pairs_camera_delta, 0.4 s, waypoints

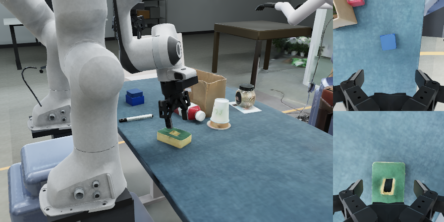R 39 40 1054, 16 95 27, -62 31 -72, 85. L -167 -323 1350, 0 92 39, -89 17 -42, 85. Camera 518, 1 -92 -38

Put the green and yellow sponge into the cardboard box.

R: position x=+2 y=+45 z=+18 rotation rx=+0.5 ry=-0.1 rz=+1.6 | L: rotation rx=+0.0 ry=-0.1 rz=+0.0
